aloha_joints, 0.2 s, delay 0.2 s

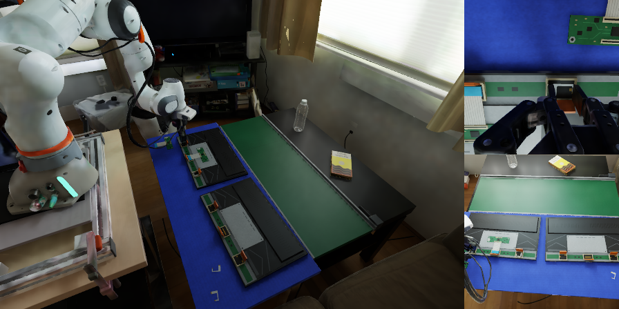R joints 50 70 -3 -98 16 169 35, 409 401 55, 1 1 -100, 3 100 1, 27. Camera 236 -642 856, 30 69 -66, 92 -40 0
[0.872, 1.228, -0.058, -1.714, 0.275, 2.951, 0.603, 0.31]

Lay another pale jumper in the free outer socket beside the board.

[0.879, 1.234, -0.064, -1.706, 0.275, 2.942, 0.614, 0.00]
